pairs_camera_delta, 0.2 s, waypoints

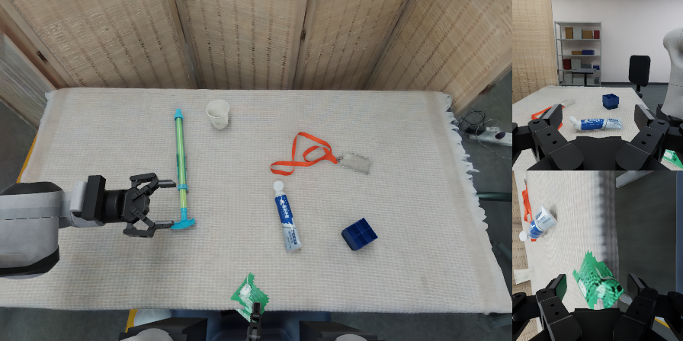R 0 371 738, 8 -49 87, -5 87 50, 72. L -193 75 664, 100 -5 4, 6 92 -40, 85. Camera 846, 0 -40 -92

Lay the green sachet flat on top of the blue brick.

R: position x=-8 y=-12 z=+6 rotation rx=+1.5 ry=-0.9 rz=-0.7 grip=+1 | L: position x=+0 y=+0 z=+0 grip=+1
